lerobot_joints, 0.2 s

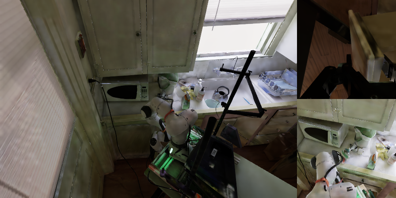R joints -10 94 -4 -104 -121 160 -106, 154 -92 -414, -21 -32 -92, 65 -75 11, 52. Camera -270 655 1197, 48 -55 -69, -76 -65 0
{"j1.pos": -10.4, "j2.pos": 94.1, "j3.pos": -4.2, "j4.pos": -103.7, "j5.pos": -121.5, "j6.pos": 160.2, "j7.pos": -106.1, "grip.pos": 59}

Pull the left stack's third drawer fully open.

{"j1.pos": -10.1, "j2.pos": 95.6, "j3.pos": -4.1, "j4.pos": -104.3, "j5.pos": -113.1, "j6.pos": 165.0, "j7.pos": -113.3, "grip.pos": 59}
